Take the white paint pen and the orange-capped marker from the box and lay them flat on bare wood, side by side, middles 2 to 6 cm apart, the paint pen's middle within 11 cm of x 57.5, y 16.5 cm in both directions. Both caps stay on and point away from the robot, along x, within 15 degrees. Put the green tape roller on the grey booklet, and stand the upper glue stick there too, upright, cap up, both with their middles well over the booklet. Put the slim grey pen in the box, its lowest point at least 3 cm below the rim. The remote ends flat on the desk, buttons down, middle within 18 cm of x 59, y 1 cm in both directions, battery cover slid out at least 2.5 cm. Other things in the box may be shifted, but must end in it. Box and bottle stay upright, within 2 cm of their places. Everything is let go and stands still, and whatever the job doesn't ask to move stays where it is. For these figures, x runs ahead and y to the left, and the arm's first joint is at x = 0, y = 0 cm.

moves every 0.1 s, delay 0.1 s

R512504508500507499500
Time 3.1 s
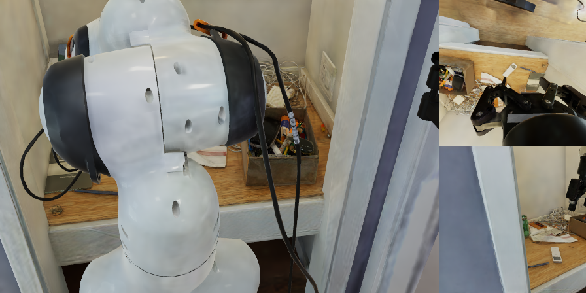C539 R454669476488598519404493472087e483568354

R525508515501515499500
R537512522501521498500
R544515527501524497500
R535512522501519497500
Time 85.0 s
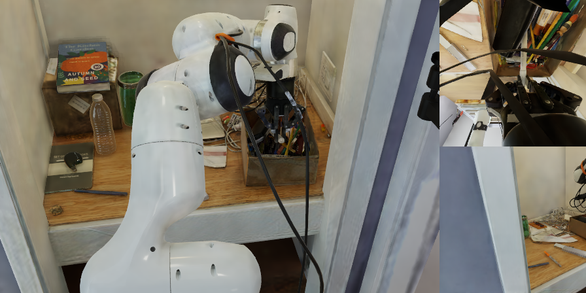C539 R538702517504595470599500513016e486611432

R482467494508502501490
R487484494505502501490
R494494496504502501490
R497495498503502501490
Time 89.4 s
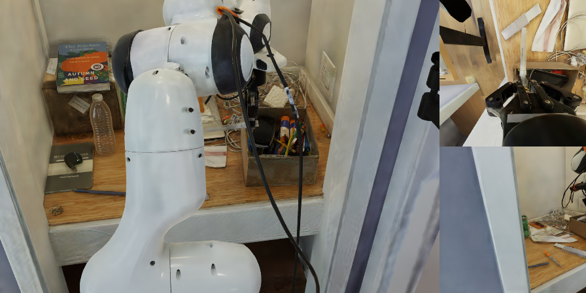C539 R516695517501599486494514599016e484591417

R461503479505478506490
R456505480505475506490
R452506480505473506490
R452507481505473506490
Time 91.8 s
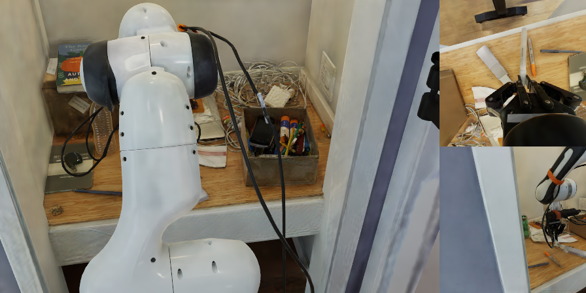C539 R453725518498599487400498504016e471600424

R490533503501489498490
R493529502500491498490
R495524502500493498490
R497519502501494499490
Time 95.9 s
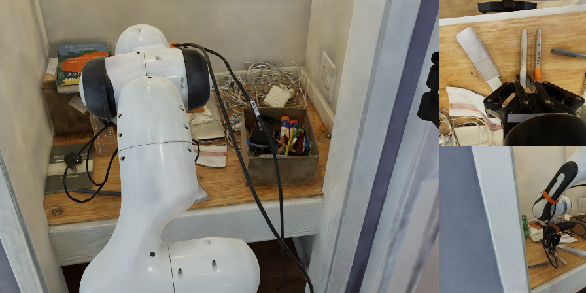C539 R450741519501599487400500492025e468608429

R498499501
R498499501
R498499501
R498499501
R498485501
R498471501
R509453505503501500500
R520439507505502499500
R534444509507503498500
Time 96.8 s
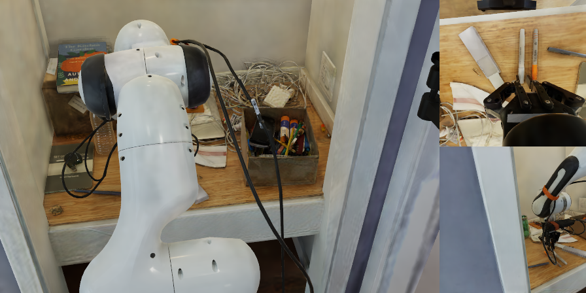C539 R450732522500600491400499492025e469605427

R544456509508503497500
R549469510509503497500
R537483507506502497500
R536487509507502497493
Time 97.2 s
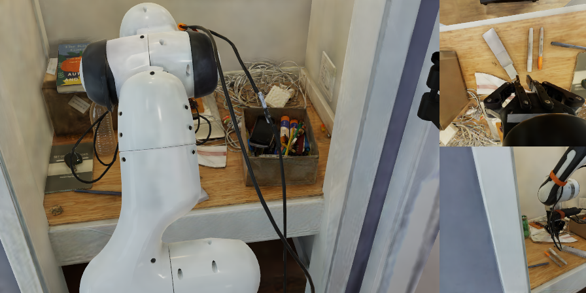C539 R462721525501600500400501496025e472598422

R537486512509502497493
R542483516511502496494
R534484511508501497500
R535482511508501497500
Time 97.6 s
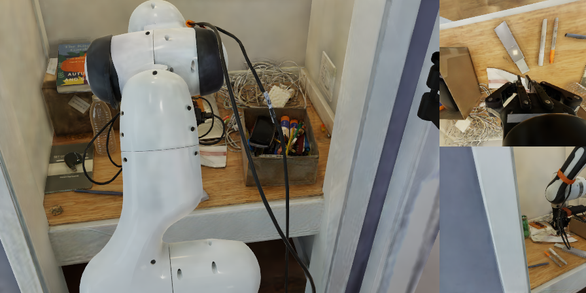C539 R473718529504599509400504500017e475595420

R537481513509501497500
R542480516510502497500
R534484512507501497500
R535483512508501497494
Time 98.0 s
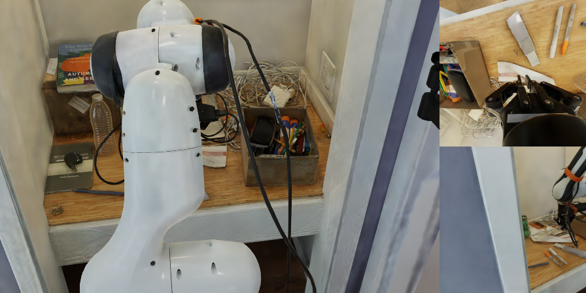C539 R483714533505598518400505503017e478593419

R537482514509502497494
R540481516510502497500
R544480516510502496493
R546479517511502496493
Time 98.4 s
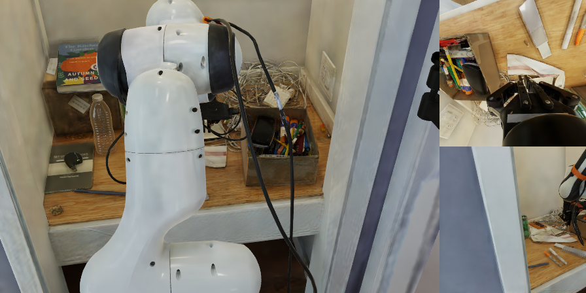C539 R492710538508596527400506506010e481592418

R546479517511502496494
R546480517510502496500
R546481517510502497500
R548485517509501497500
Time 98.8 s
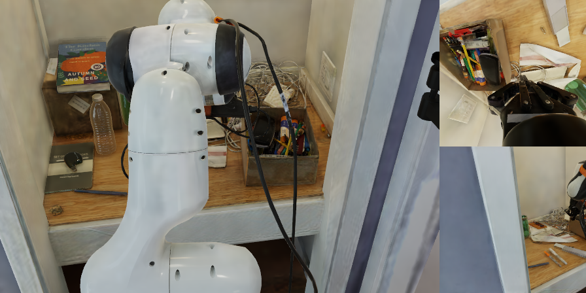C539 R506706542511592537401508511004e484592418

R549489516508501497496
R549492517507501497514
R533496515505500498500
R532502516504500499500
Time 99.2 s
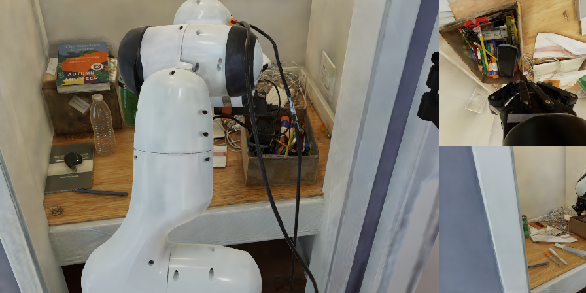C539 R521702544515588544401510514015e489592418

R535506519503499500491
R543508522504500500486
R535507522503500500489e516520515
R537510522
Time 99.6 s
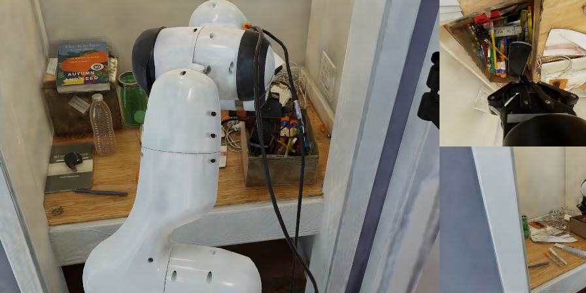C539 R532704546516587546402510514004e494595419

R534511522
R534512523
R533512521
R525509519
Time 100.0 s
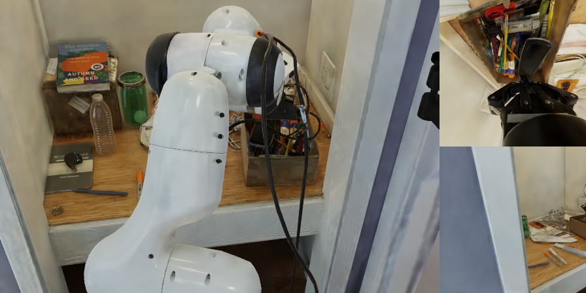C539 R539706548516587546402510514004e498598421

R520508518
R516506517
R515506516
R515505515
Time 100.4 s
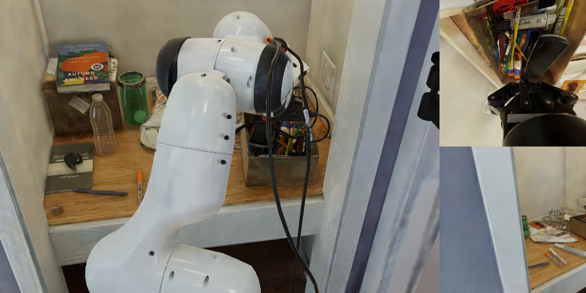C539 R545708549516587547402511514004e501601423

R515505514
R514505514
R513506513
R513506512
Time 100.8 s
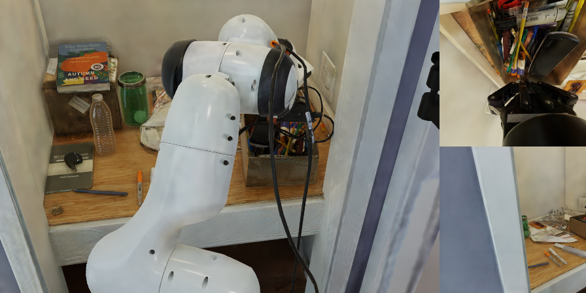C539 R547709550516586548402511514004e502603424

R510505512
R508504511
R505503511
R504502510
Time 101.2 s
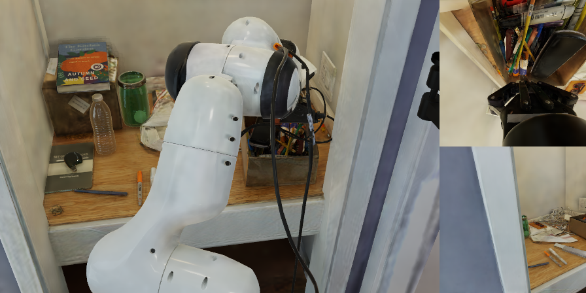C539 R549710550516586548402511514004e503604424

R504502509
R504502509
R504501509
R504500508
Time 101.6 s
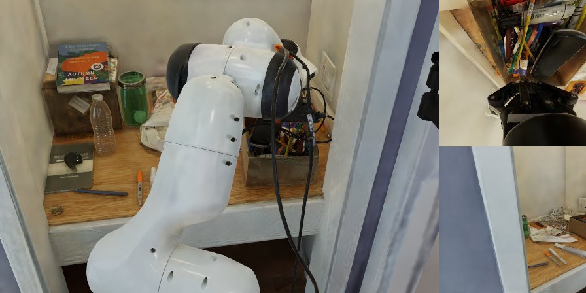C539 R549710551515587547401510514004e504605425

R502499506
R501499503
hold
hold
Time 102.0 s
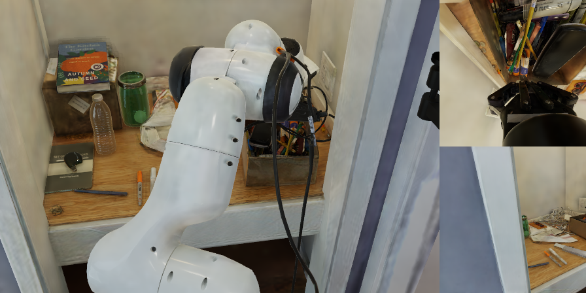C539 R550711553515587547401509514004e505606426

R499499498
R499499498
R499499498
R499499498
R499499498
R499499498
R499499498
R499499498
R499499498
R499499498
R499499498
R499499498
R499499498
R499499498
R498507498500498500496
R497516498500497500514
R498523498500496500500
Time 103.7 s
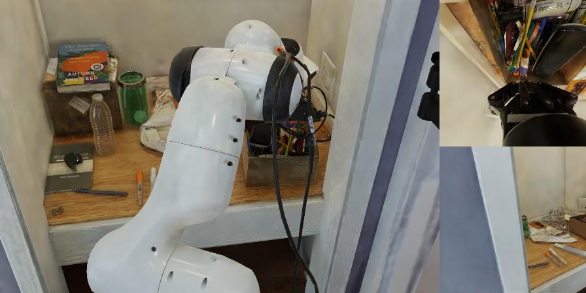C539 R549712553514587547401509512003e505607426

R500527500501497500500
R504527503502498499491
R506525505503499499486
R506520507503499499504
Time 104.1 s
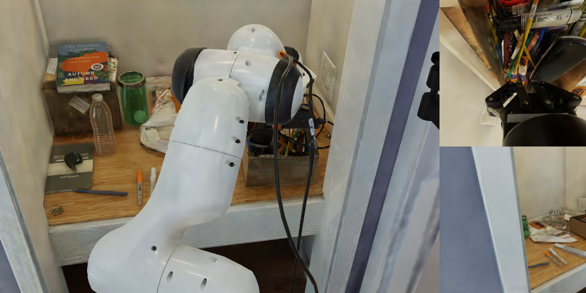C539 R548718551513588546401509510005e506608426

R505516507503499499512
R503510508503500499530
R502507509503500499520
R500506509503500500516
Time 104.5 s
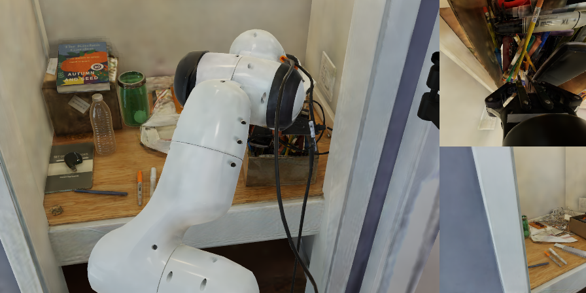C539 R548721550513588546401509509029e506610427

R500507508502500500509
R501511508
R502515507
R503517508
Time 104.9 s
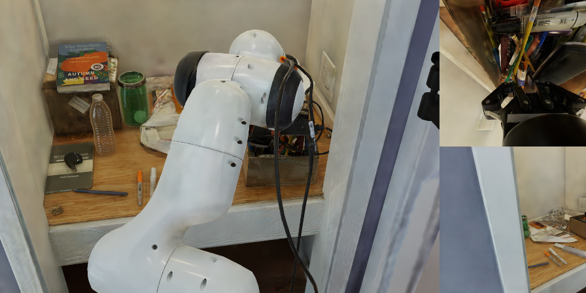C539 R547722550512588546401509509034e506610427

R504514508
R504516508
R503519508
R503521508
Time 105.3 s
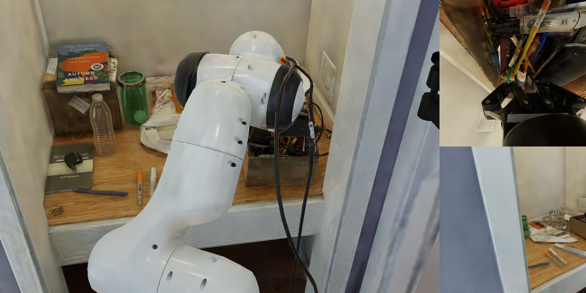C539 R547722551512588547401509509034e506611427

R503523507
R503523507502500499493
R503523506501500499493
R503523506501500500495
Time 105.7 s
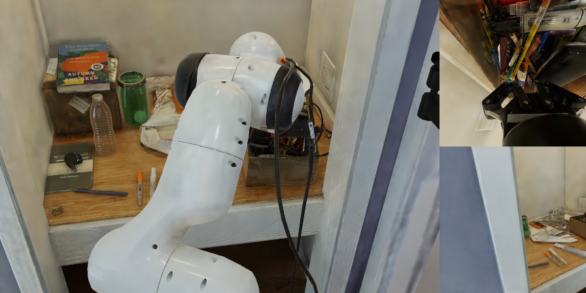C539 R547723551513587547401509509026e507611428

R503522505
R504515507
R503515506
R503515506
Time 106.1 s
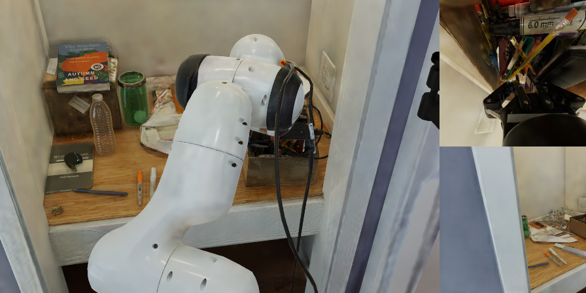C539 R547724551513587548401509509026e507612428

R503515506
R503515505
R502515505
R502515504
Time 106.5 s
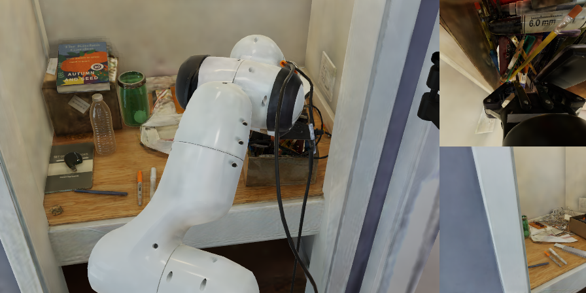C539 R548724552513587548401509509026e508613428

R502515504
R502515504
R502515504
R502515504
R502515504
R502515504
R502515504
R502512504498499504500
R502508503495498509500
R502509503493497512500
R503508504493496514500
R503510505495497511500
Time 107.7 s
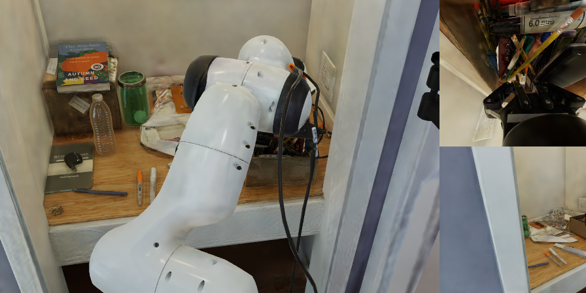C539 R547725551503590543400501507026e511614427

R503512507496498509500
R503512507498499505500
R504511507499499503500
R504509506
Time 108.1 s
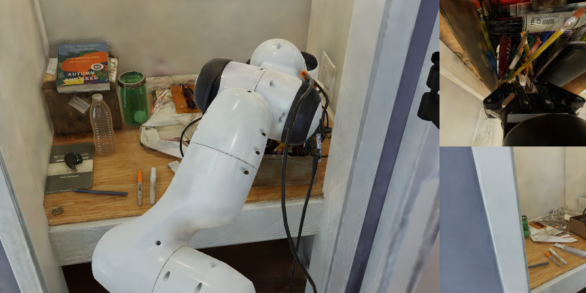C539 R547726551496592540400494505026e515616427

R505507505
R506505505
R506503504
R506503504
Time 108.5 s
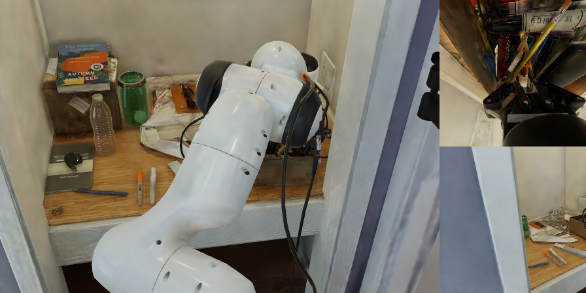C539 R547727552495592540400493504026e515618427

R505503503
R504502501
R504502500
R504502499
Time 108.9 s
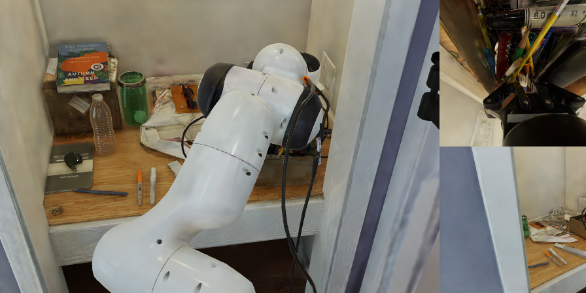C539 R547727553495592540400492504026e515619428

R504502499
R504502499
R503502498
R503502498
R503502498
R503502498500501499473
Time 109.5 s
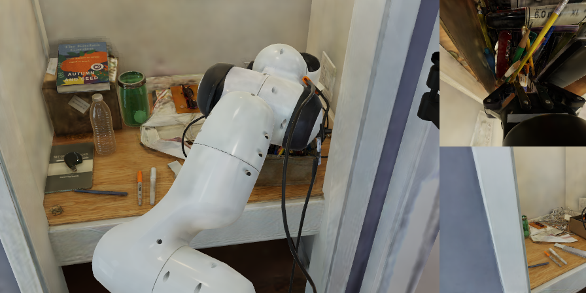C539 R547727553495592540400492504026e515619428

R503501498500501499473
R503501498500501499474
R503501498500501499475
R503501498500501499475
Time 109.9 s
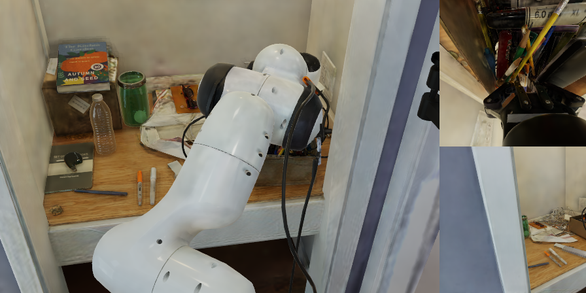C539 R547727553495592540400492504025e515619428

R503501498
R503501498
R503501498
R503501498
R502493495
R500484493
R498470490497501498490
R495456488494502496490
R488439484489502493490
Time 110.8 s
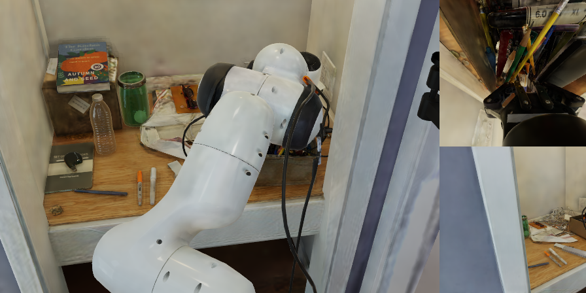C539 R548725553496592540400493504025e514616427

R480427481484503492490
R476425481484504491490
R476429482485504492490
R483451485489504494490
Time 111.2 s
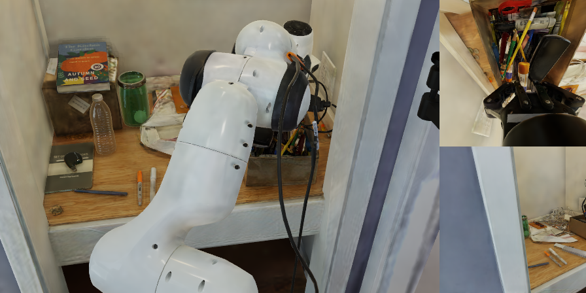C539 R544706550502596527400500506025e508609426

R491472488493503496490
R497487490496503497490
R499494492497503497490
R497494493497502497490
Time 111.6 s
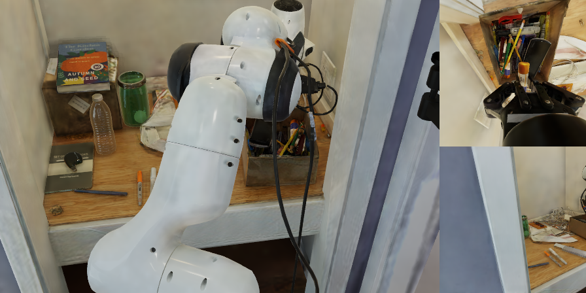C539 R543701548504597523400502507025e504605425

R494494495498502498490
R493493496
R494493497
R497494496
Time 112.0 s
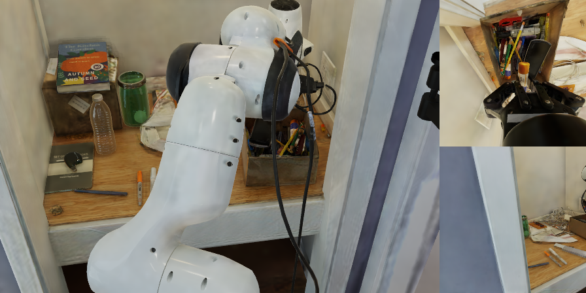C539 R541700548506598521400504508025e504604424

R499496496
R501498496
R501500496
R500501498
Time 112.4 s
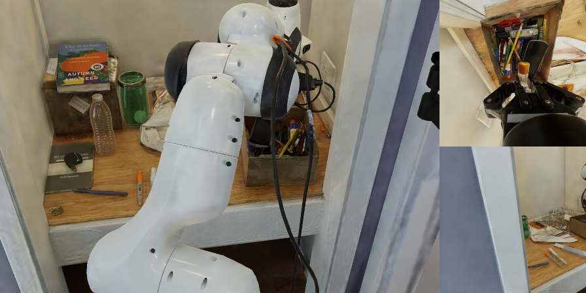C539 R541699547506598521400504509025e503603424

hold
hold
hold
hold
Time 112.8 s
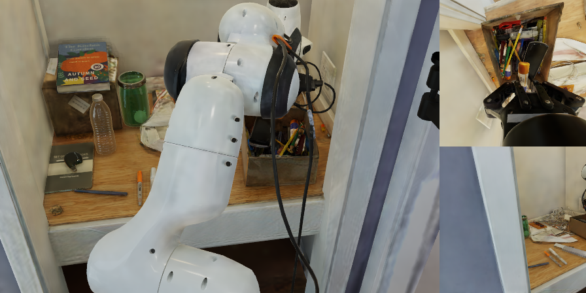C539 R541699547506598521400504509025e502603424

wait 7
R486498495497504501490
R472496489494508502490
R471496488494508502490
R465494483492509503490
R464493478490511503490
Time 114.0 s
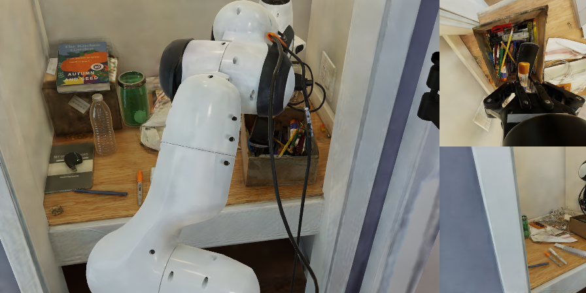C539 R533698546504598517401502514025e500602423

R462492474489513503490
R471493478491511502490
R469494478491512503490
R467495477490513504490
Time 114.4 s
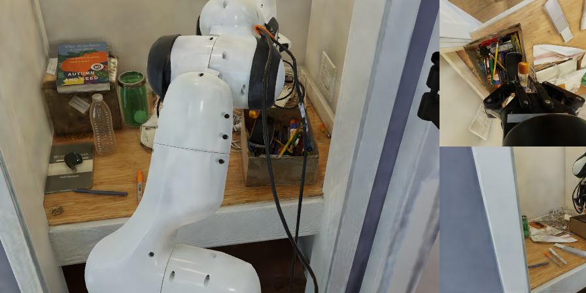C539 R522696541502600509403500525025e496599423

R462495476489514505490
R457495478489515508490
R452495479489517510490
R458496483491515510490
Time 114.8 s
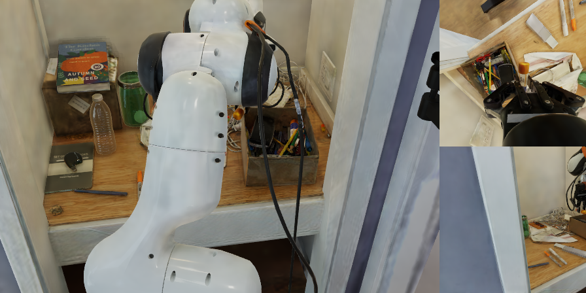C539 R509695535497600497408498539025e493597422

R457497485491516511490
R454497486491517513490
R461498489492514512490
R459498490492515513490
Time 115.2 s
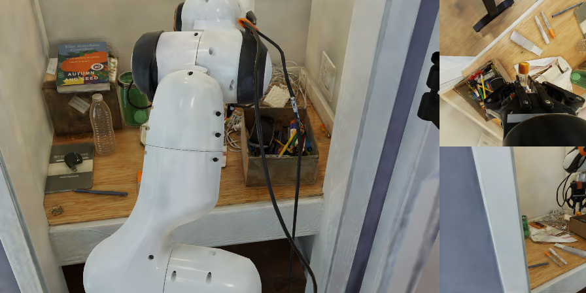C539 R499695531487599492414493551025e491597422

R456499491491517515490
R465499494493514513490
R463500495493514514490
R459502494492516516490
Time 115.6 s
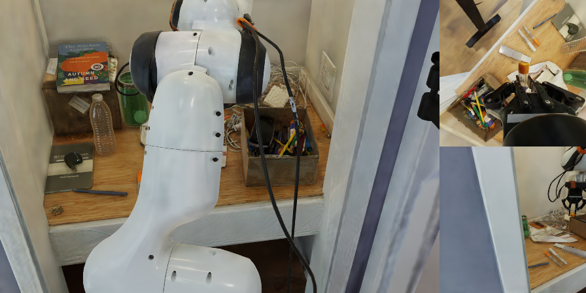C539 R489695529475596488423488563025e491597422

R453505493491519519490
R451506493491520520490
R451507493491520520490
R451506493491521521490
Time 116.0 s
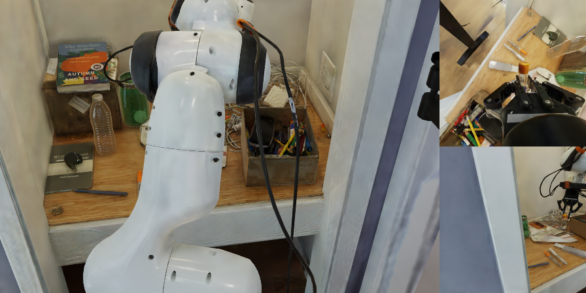C539 R473696526455588487440481578025e491597422

R451505494491521520490
R452504495492522520490
R453503495492522520490
R453502495492522520490
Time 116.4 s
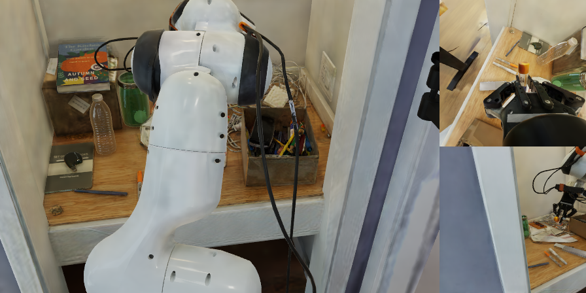C539 R460698524439579490458478588025e492597422

R454500493492522519490
R455498493491522519490
R455497492491522519490
R456496492491522519490
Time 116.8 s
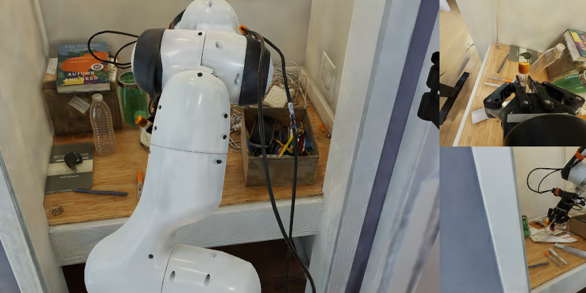C539 R444701522423563499483480597025e492596421

R456497492492522519490
R457497493491522519490
R457499493492521518490
R457500494493521518490
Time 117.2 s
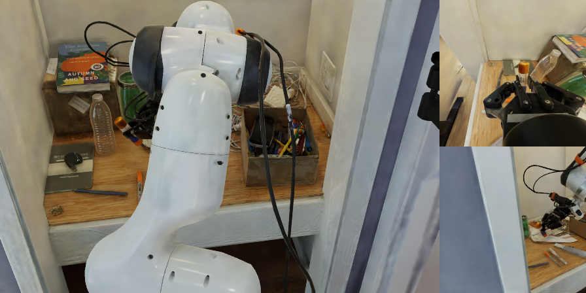C539 R429702520413549511506489599025e491595420

R470498496496516513490
R471501497497514512490
R469502499498515513490
R469503501499514513490
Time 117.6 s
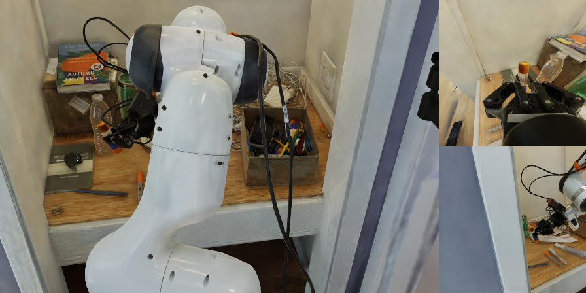C539 R419703517411540520519495598025e490595420

R466509501499513512490
R464514503500513512490
R466515505500512511490
R465519506501511510490
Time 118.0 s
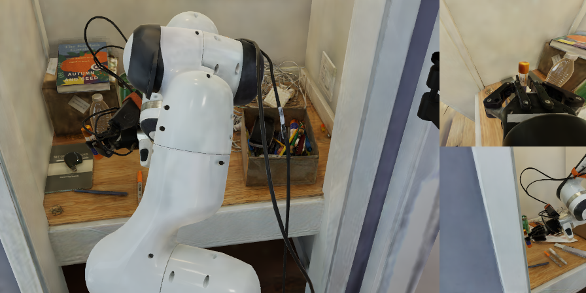C539 R408707514410532529530499595025e489597422

R464522507502510509490
R467521509503509507490
R467524510503508507490e488529521
R469523512503508506490
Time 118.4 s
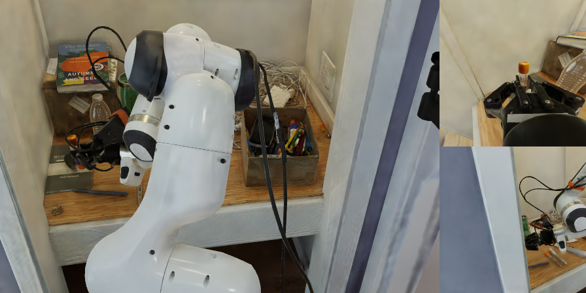C539 R396714511410525535537501593025e487603427

R471521515503508506490
R480515517503506505490
R487515518503506504490
R493515520503505504490
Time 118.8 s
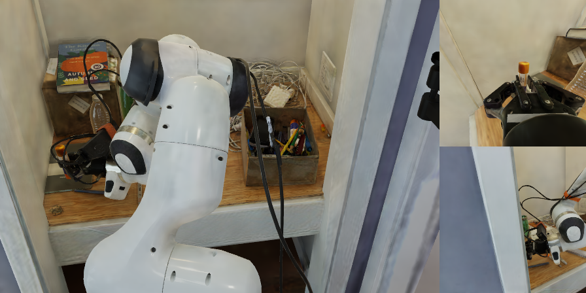C539 R390719510410523538539501592025e485608430

R496515519502505504490
R496514518502505504490
R497513518502505503490
R497511518502504503490
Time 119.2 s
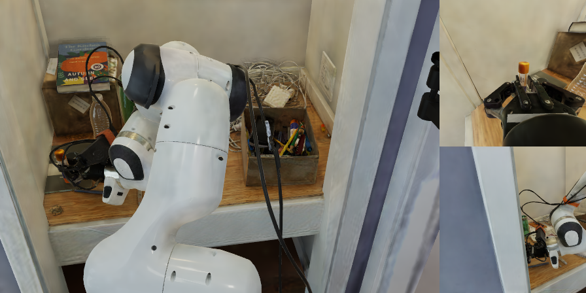C539 R389724511411522539540501592025e485612432

R498510517502504503490
R498510517502504503490
R499510516502503503490
R499508516502503503490
